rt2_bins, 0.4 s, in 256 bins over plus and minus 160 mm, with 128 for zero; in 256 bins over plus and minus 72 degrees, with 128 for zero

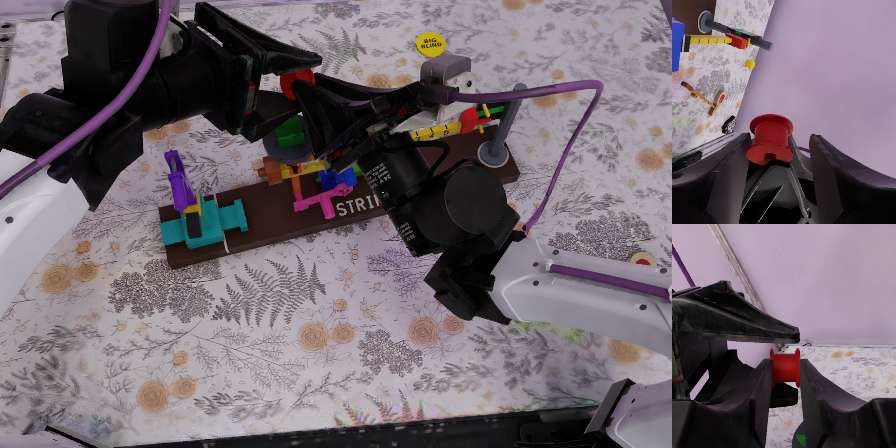R 336 16 316, 82 45 36, 57 -71 -41, 22. L 346 31 312, 55 -72 -43, 35 -27 90, 42. Camera -47 19 813, 42 -2 -91, -7 -100 -1

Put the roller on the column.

0 128 128 128 128 128 128 255 128 128 127 128 128 128 127
